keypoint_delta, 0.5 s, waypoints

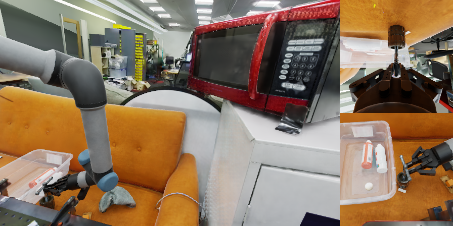R -529 655 632, -95 28 -11, 11 -4 -99, 16. Camera 788, 3 34 94, 100 -8 0

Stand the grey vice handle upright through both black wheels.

R500505500501500485498501517
